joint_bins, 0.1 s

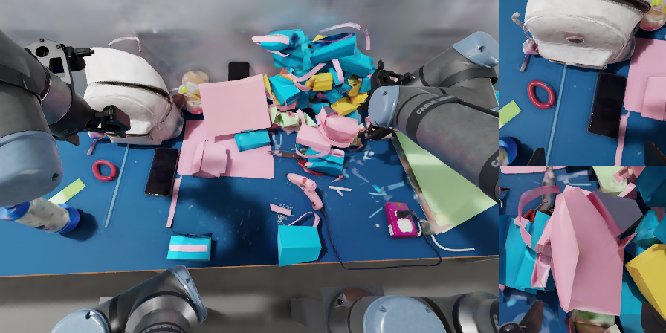R joints -92 -97 -118 -47 110 -83, 504 -344 127, 15 34 -93, 98 -17 9, 87. L joints -65 -59 -123 -74 86 15, 370 285 283, 26 4 -97, 15 -99 0, 88. Camera 69 5 743, 44 -4 -90, -4 -100 3

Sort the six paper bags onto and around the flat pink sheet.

128 128 128 128 128 128 255 128 128 128 128 128 128 255
